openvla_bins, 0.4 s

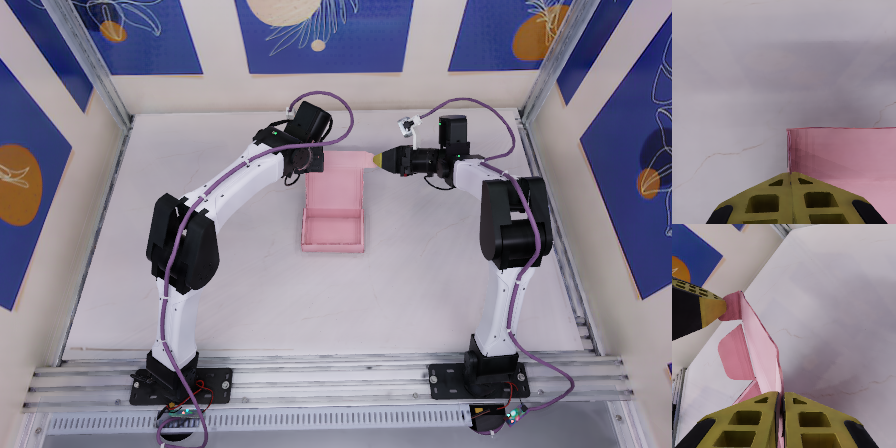R 99 -152 1039, -93 -8 36, 37 -19 91, 4. L -77 -153 1020, 1 -12 99, 100 2 0, 0. Camera 955, 0 -51 -86

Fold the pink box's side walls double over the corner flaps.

128 128 129 128 127 128 8 128 128 128 128 128 128 0
